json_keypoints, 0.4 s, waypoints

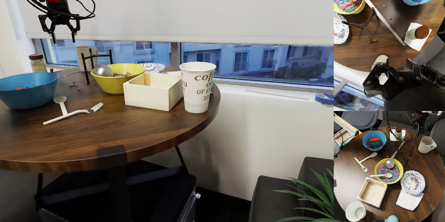R 522 437 135, -1 0 -100, -85 52 1, 65. Camera 153 -481 245, 64 64 -42, 70 -72 -2
{"arm": {"points": [523.0, 437.3, 255.4, 557.7, 414.7, 135.1, 485.5, 459.1, 135.7]}}

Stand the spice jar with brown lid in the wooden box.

{"arm": {"points": [436.1, 409.7, 256.0, 475.4, 395.0, 136.0, 396.4, 423.5, 136.0]}}
